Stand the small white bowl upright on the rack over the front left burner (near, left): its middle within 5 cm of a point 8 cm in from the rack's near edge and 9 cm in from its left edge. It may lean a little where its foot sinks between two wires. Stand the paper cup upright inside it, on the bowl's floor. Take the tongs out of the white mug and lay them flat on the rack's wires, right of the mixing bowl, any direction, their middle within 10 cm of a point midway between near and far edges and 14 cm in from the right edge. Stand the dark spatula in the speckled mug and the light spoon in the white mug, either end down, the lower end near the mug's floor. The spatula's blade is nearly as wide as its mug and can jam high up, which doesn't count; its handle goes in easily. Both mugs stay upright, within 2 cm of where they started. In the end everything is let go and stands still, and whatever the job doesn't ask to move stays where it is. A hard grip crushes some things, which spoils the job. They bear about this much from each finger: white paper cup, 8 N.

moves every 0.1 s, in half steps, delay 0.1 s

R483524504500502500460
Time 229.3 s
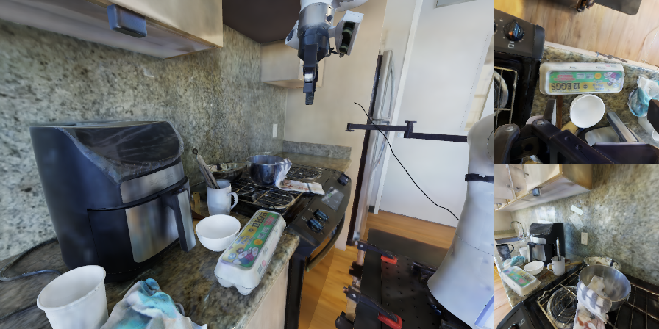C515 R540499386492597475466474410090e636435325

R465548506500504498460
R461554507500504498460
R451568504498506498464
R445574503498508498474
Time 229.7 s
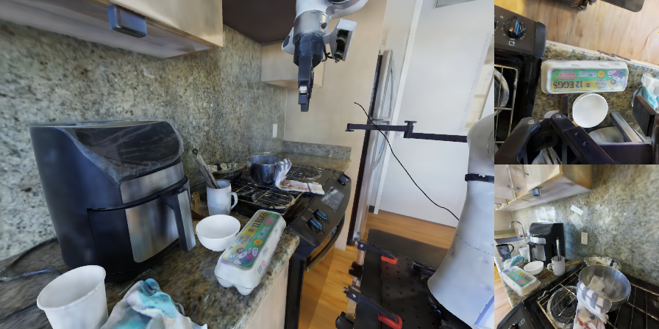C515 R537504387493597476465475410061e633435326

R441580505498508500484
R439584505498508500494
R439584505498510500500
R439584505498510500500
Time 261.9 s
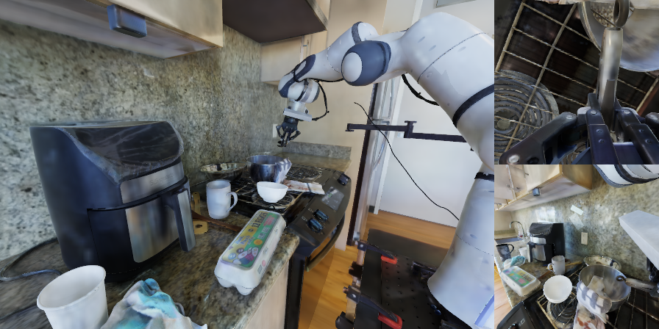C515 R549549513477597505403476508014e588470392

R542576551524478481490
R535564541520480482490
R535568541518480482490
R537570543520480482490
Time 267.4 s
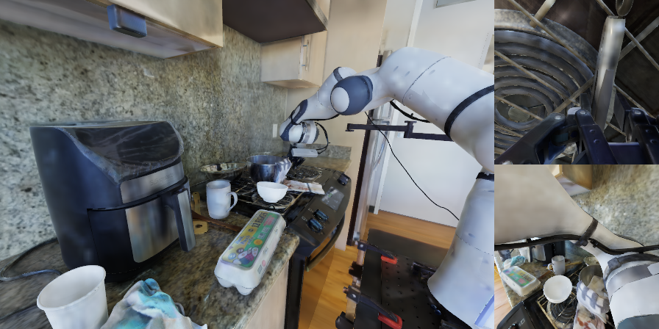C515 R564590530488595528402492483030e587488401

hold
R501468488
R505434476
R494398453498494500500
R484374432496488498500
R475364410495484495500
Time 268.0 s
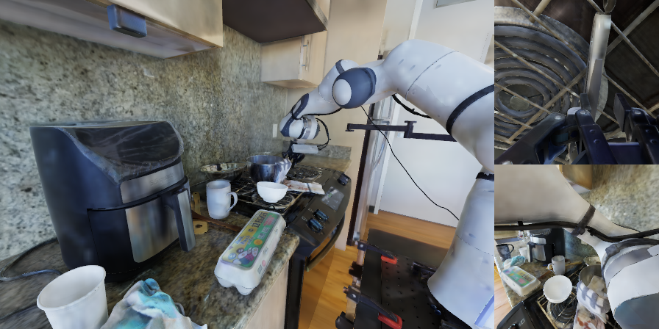C515 R562579528486595529402491481030e587480397

R468364395493480495500
R466372385491478493500
R466380381491476493500
R471406388493480493500
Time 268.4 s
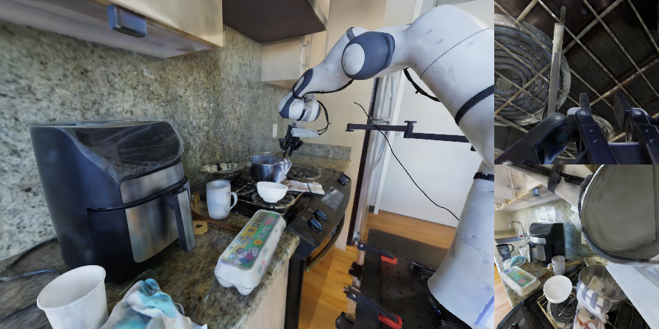C515 R554561516483595525404490473030e587466387

R476428396495482493500
R479448405497484492500
R490468430499486492500
R488476432499488492500
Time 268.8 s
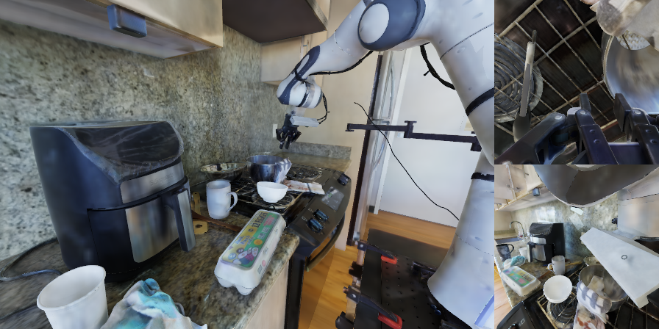C515 R547550501481596521407490464030e589454377

R486478434501488492500
R480478429501486492500
R485478444503490494500
R481482443505490495500
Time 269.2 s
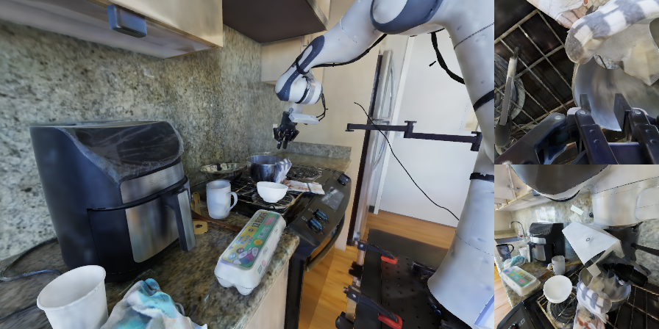C515 R542548489481597518410490458030e590449370

R481486441507490495500
R475492437507490495500
R480492449507492495500
R476494449507494495500
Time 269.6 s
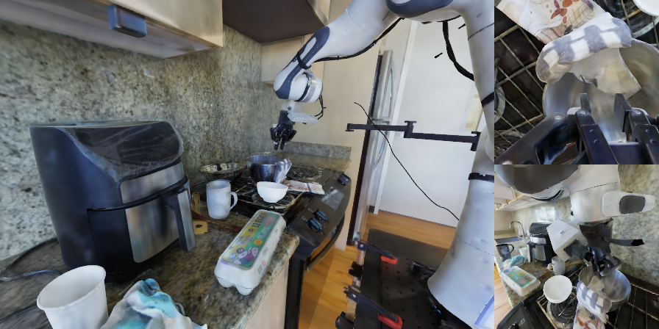C515 R536547477481597515414491451030e592444363

R474496447507494495500
R469500440508494497500
R475498455508496497500
R475500453508496497500
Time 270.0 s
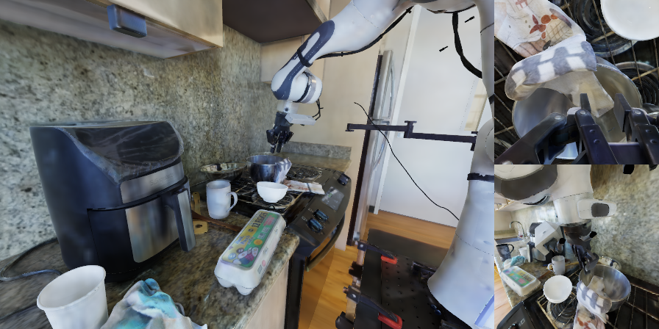C515 R531549467481597515416492446030e594442359

R476500451508494497500
R472502444508494497500
R479498461508496499500
R477502459508496499500
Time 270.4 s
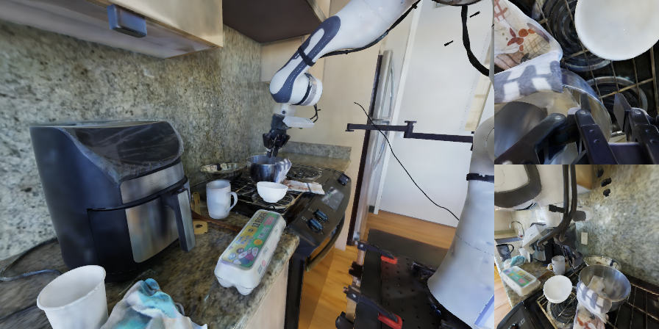C515 R525551454481597514420493441030e596440354

R477504457508496499500
R472510448508494497500
R478504465508498499500
R478506463508498499500
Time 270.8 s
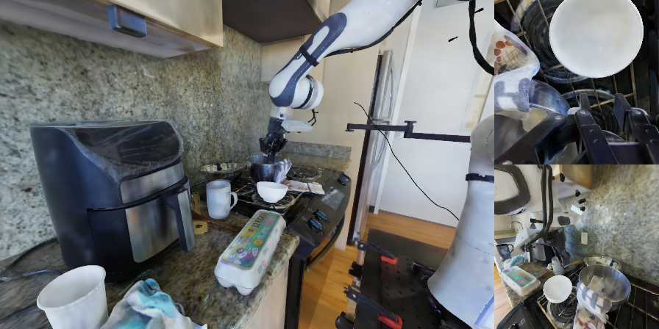C515 R521555444481597514423494436030e597438351

R479510461508496499500
R475514453508494499500
R470520444508494499500
R469524442508494501500
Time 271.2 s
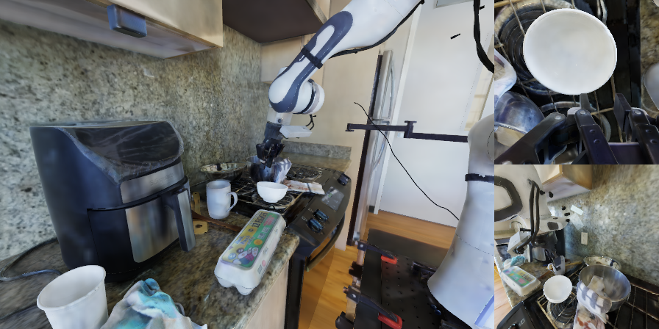C515 R517559433481597513426495432030e597438349

R470526444508494501500
R468528448510494501500
R466528452510494501500
R463526455510494501500
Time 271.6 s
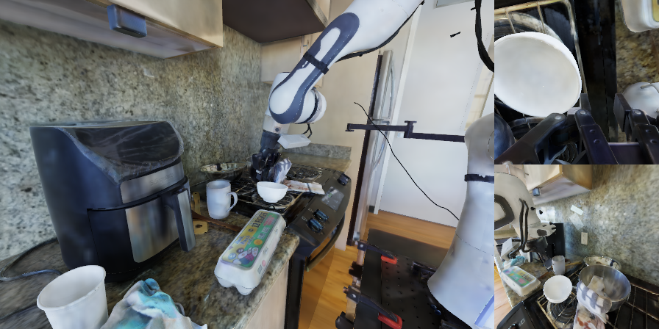C515 R514564422481597513430496428030e597437347

R457528459508494503510
R450532462508494503510
R449532470508494503507
R441538475508494503500
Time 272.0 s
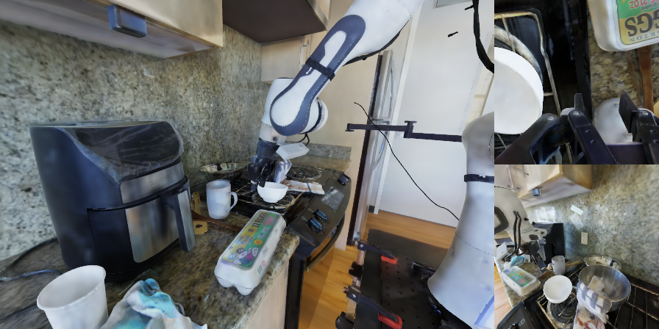C515 R509569411480597513435497424041e595438345

R434544476508494503500
R435542484508494503500
R431544488508494503500
R432540494508494503500
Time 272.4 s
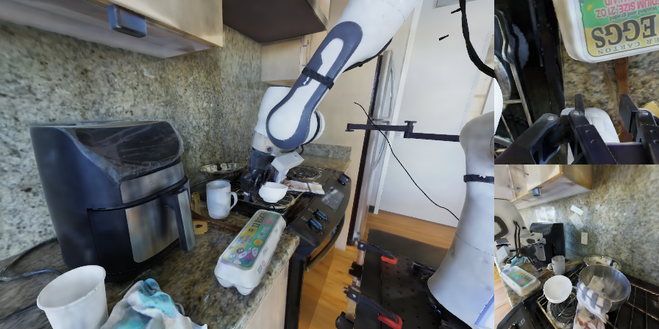C515 R503575402478597513440498420040e590439345

R432536500508496503500
R435530508506498503500
R438524515506500503500
R441520521506500503500
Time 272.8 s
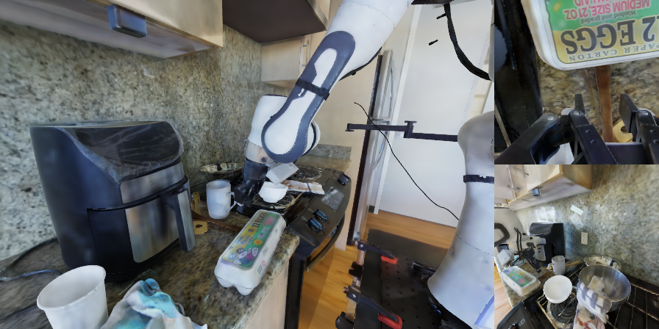C515 R498581396477597513444498417040e584441345

R445516524506502503500
R449514524506502503500
R451512524506502503500
R453512525505502505500
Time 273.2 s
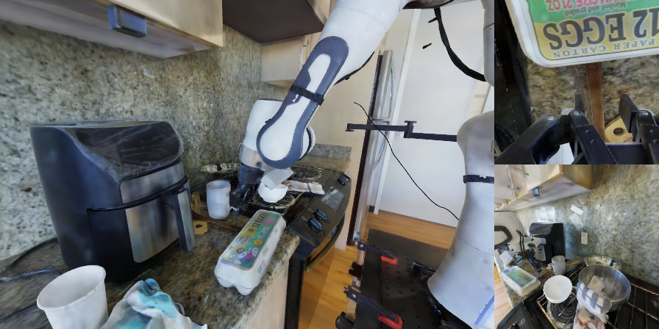C515 R494583394477596513446499416040e581443345

R453512525505502505500
R457510525504502502500
R460508527
R464504530504504502500
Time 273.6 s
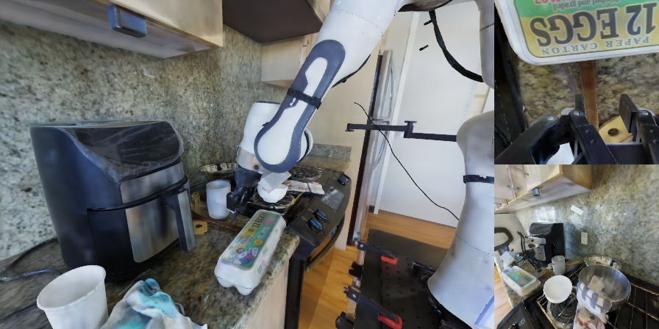C515 R492584393476596513447499415040e579444345

R468504532504504502500
R470502533504504502500
R470502533504504502500
R472502531504504502500
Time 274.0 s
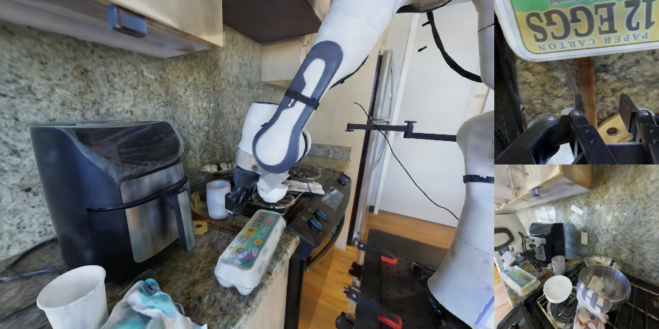C515 R491585393476596514447499415040e578445346

R481502526
R490502517
R497500510
hold
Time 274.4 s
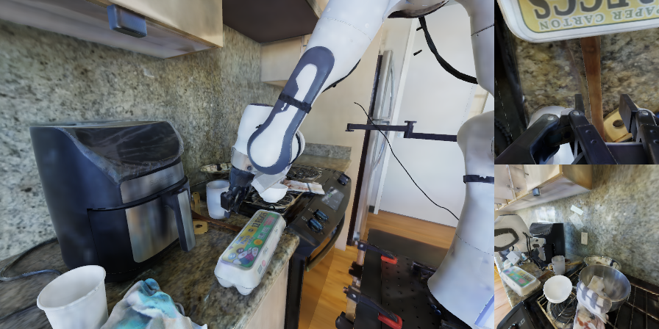C515 R488585397476596515446500416040e576446347

R502496496
R502496496
R504496497
R505496495
R505496495
R505496495
R505496495
R505496495
R505496495
R504496497
R502496496
R502498496
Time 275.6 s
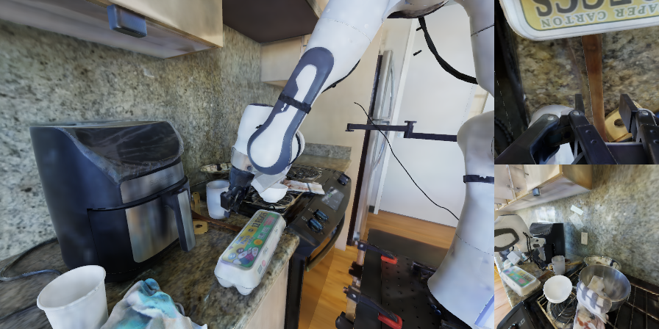C515 R488585397476596516446500416040e576446347

hold
hold
hold
hold
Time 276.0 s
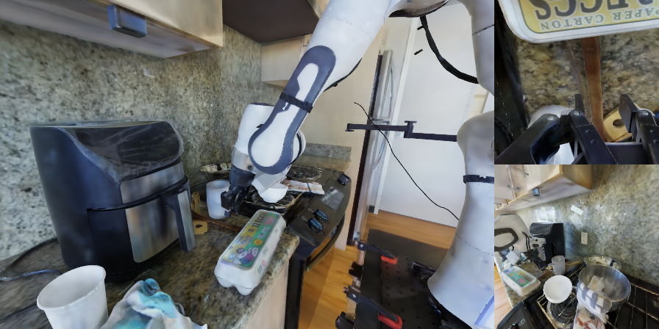C515 R488585396476596515446500416040e576447347

hold
R498522504500502500500
R495544507
R491562509
R487578510
R483576510
R478566512
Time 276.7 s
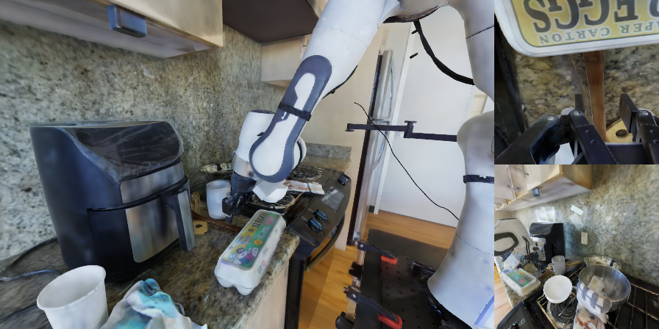C515 R489591396476596516446500416040e573448348

R474552513
R474540513
R476530511
R479526510498506502500
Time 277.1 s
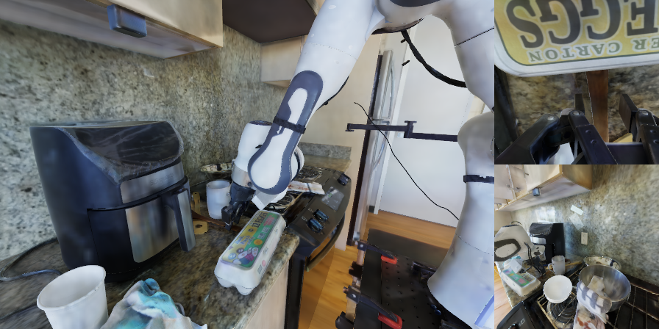C515 R488597397476596516446501416040e569452350

R481522510498506502500
R483518508
R483516508
R485516506
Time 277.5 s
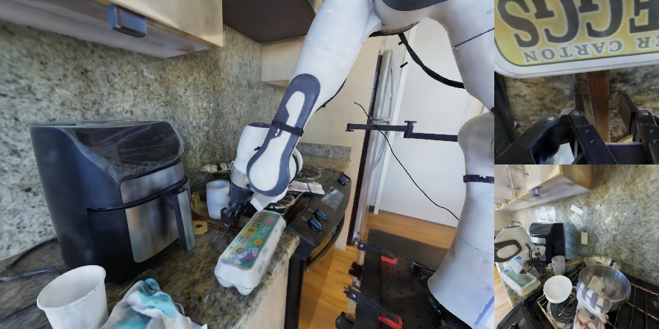C515 R488598397476596516446501416040e567453350

R476516497498504502490
R467516486498502502490
R461512475500500502493
R457508469
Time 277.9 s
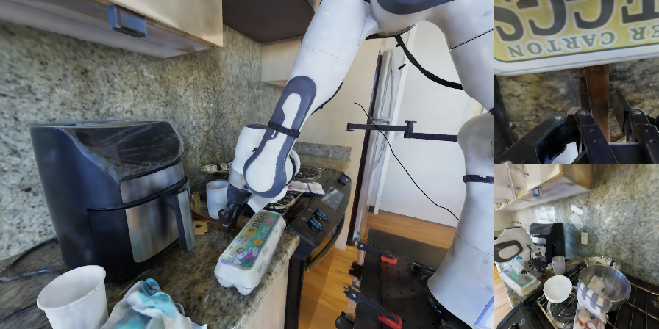C515 R485599397476596516444500417030e566454350

R455504470
R454502478
R452500500
R451498518
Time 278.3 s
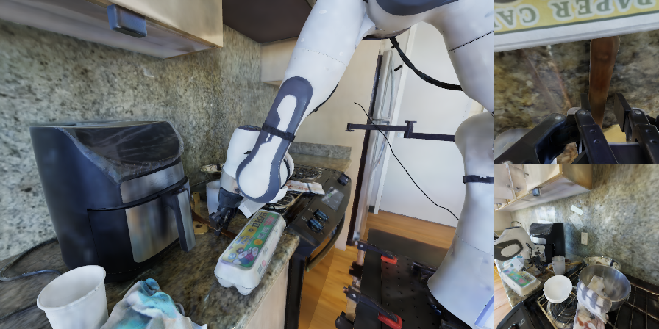C515 R478599391474595516445499416030e563456348

R454500533
R453500537499502494500
R460504533499502494500
R464508528
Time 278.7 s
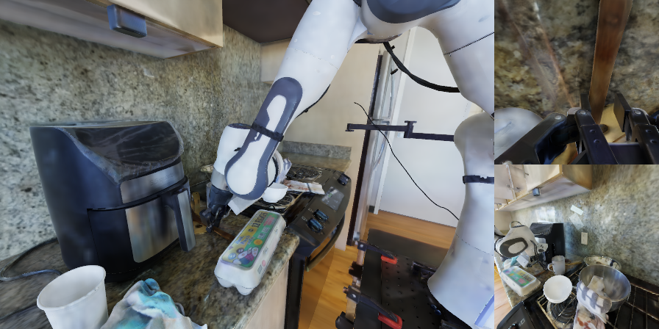C515 R471597395474595517445499417030e561459348

R475510521
R482512518
R488510515
R492508513
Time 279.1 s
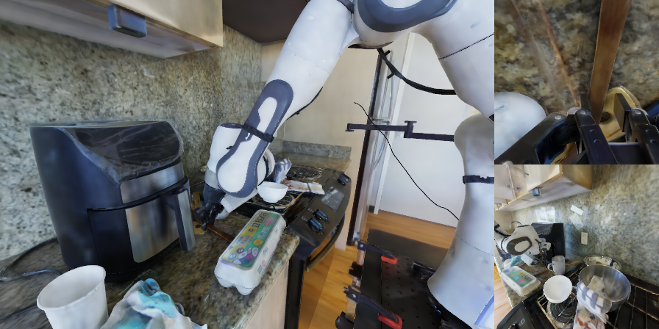C515 R467598398474595517445500417030e559461348

R497508510
R499506506
R502506504497500496470
R504506502497500496470
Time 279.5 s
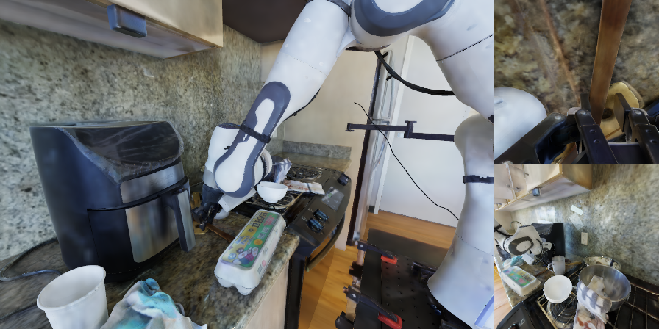C515 R466598398474595517444500417027e558462349

R504506502497500496474
R504506500498500496481
R504506500498498498481
R504506500498498498481
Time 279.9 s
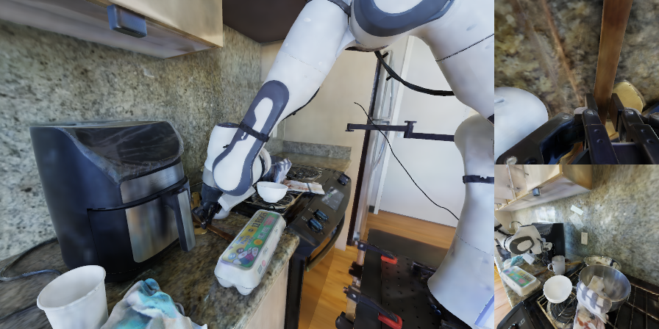C515 R466598399475595516444500417019e558462349

R504506500
R502506500
R502506498
R502506498
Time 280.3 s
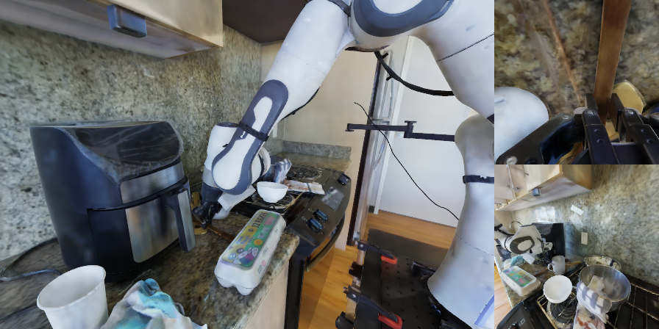C515 R466598399476596516444499417019e558462349

R506500503502506502490
R507496507502512504490
R511488511503520506490
R514480518505526509490
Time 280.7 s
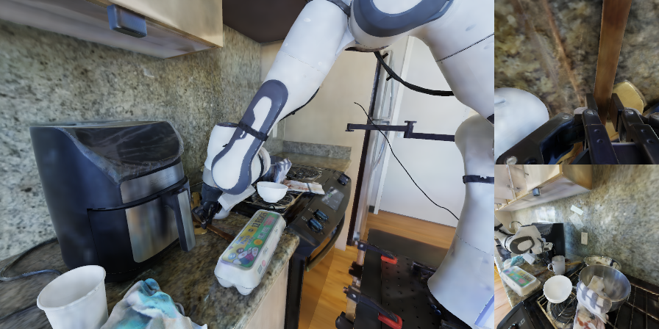C515 R466598399476596516443499418019e558462349

R512458516510524521490
R507436509516518532490
R506410501516512534490
R509388493514508532490
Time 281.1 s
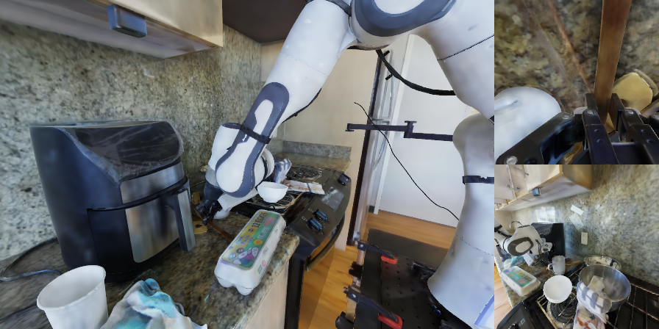C515 R466595403468592523436497424019e559460347

R511364489511506526490
R512346485508504521490
R514348484504504515490
R515358480501504512490
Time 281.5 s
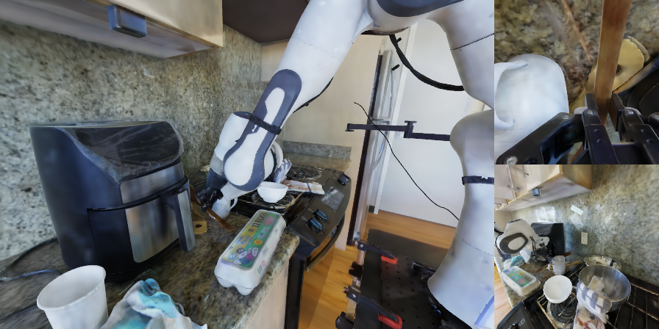C515 R466582404461588528435496424019e563455344

R519398478497504508490
R519434478497504506490
R521462480
R516476484
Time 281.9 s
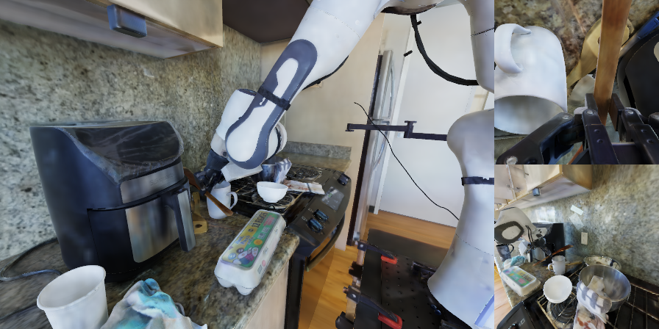C515 R466570403459587528435494424019e570449340

R514480484
R510476487
R507476489
R505478491
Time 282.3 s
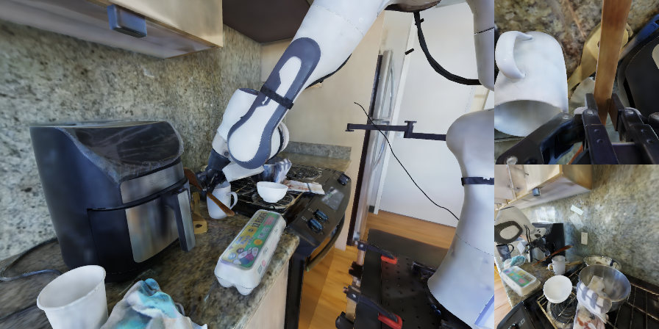C515 R467569402459587528434494425019e571448340

R505484495
R502492498
hold
R498504504
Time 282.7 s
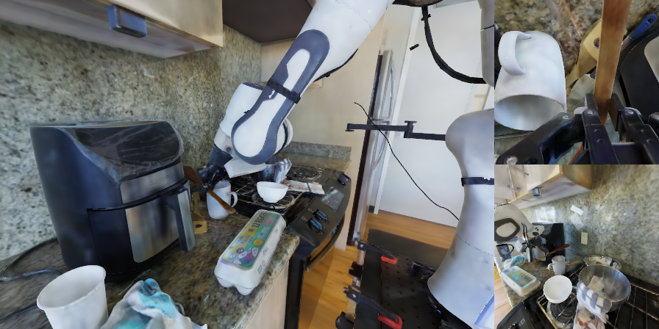C515 R468566401458586528434492425019e574446339

R496506503
R494504503
R493504505
R494504503
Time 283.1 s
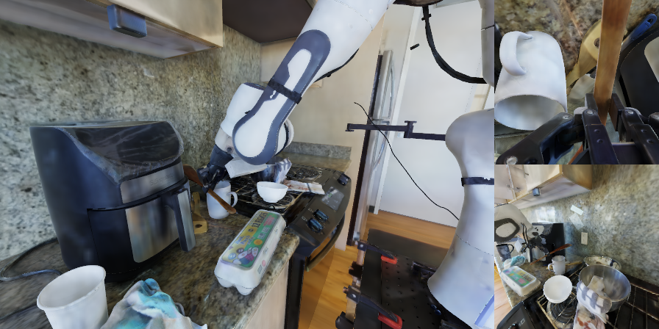C515 R468566401458586528434492425019e574446339

R494504503
R494504503
R494504503
R494502503
R494500503
R496500503
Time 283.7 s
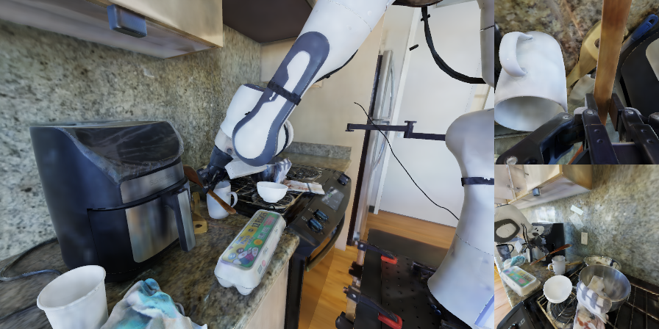C515 R468567401458586529434493425019e573446339

hold
hold
hold
hold
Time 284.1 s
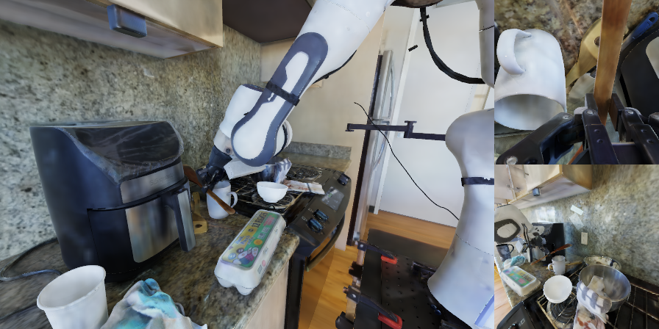C515 R468567401458586529434493425019e573446339

hold
R511466507498498502490
R523432513495496505490
R536390516493492509490
R551356514492488513490
R564336504490484515490
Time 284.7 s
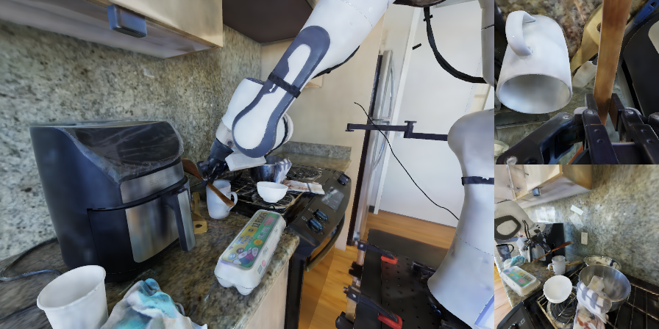C515 R468560406455584528435490425019e578444341

R572332489488480515490
R570334468486474516490
R566338454486470518490
R551348432487464523490
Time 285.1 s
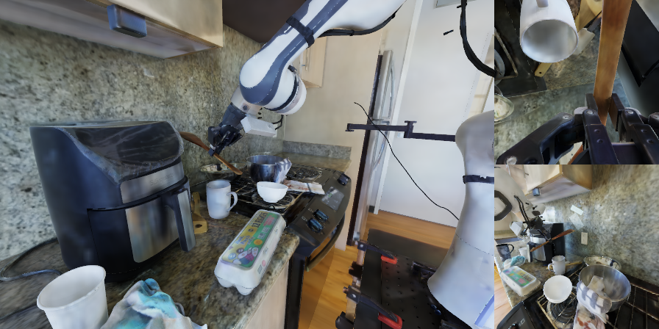C515 R473535409445581522441481421019e596437341

R539356414487460525490
R519382390487454527490
R505404372489450527490
R492440368489452525490
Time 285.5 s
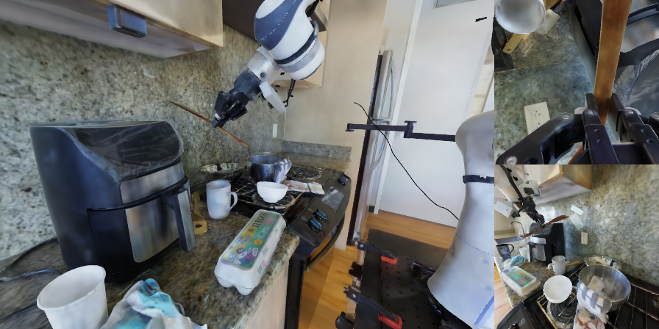C515 R476513401433574507459471414019e611433336

R483468371491456521490
R478486379494460519490
R486496412494472513490
R486500416494472513490
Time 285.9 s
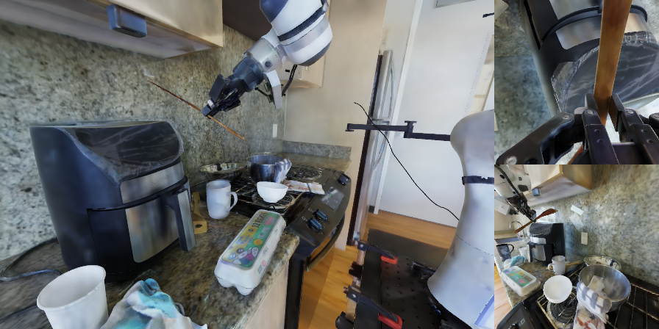C515 R472507384426566491480465409019e617433335

R482500413496472516490
R478500401496470518490
R482502419496476514490
R480506417496476514490
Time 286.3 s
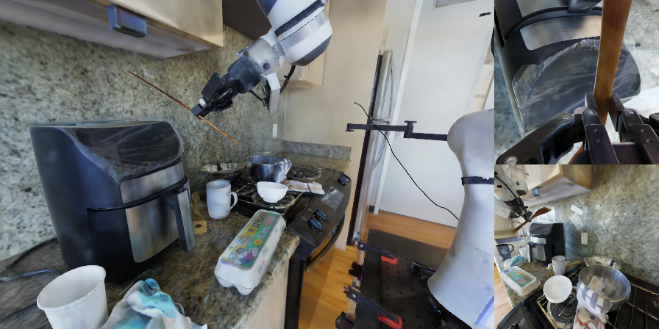C515 R468506373423561481493463407019e616433336

R478508415496474516490
R473508404496472518490
R479506425498478516490
R475506424498478516490
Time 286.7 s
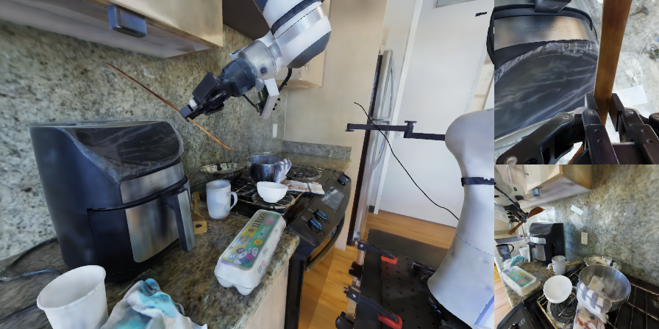C515 R464508360422556471507462408019e615433336

R471504420498478518490
R467504407498474520490
R472502428498480516490
R469504426500480518490
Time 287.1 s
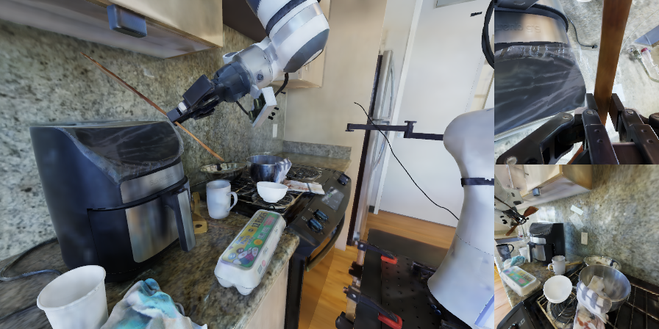C515 R461509350422551464517462409019e612433335

R465502421500480520490
R463504407499478522490
R470502428500482518490
R469504426500482518490
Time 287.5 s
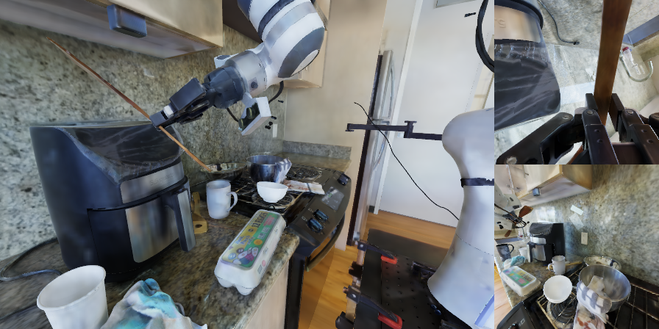C515 R458510340422545457528464411019e609434335

R467504421500482520490
R464504411499480522490
R462508401499480524490
R460510398499478524490
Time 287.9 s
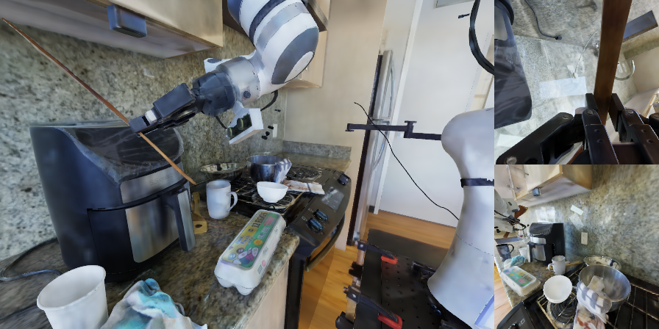C515 R454512329422539451538467414019e604434334

R460512400499480524490
R459512402501480524490
R459510402501480526490
R459510404501482526490
